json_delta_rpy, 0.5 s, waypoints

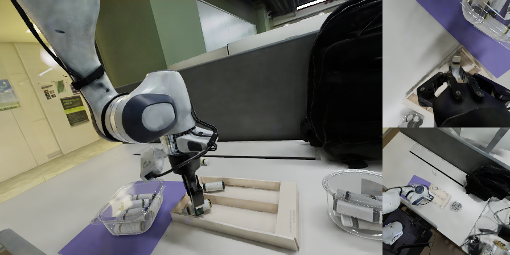R 491 -80 24, 0 0 -100, 72 69 0, 23. Camera 154 -334 341, 82 52 -24, 48 -85 -22

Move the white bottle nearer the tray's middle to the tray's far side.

{"arm": {"position": {"x": 51.2, "y": -39.8, "z": 42.7}, "rotation": {"roll": 0.3, "pitch": 0.4, "yaw": -13.2}, "grip": 0.01}}
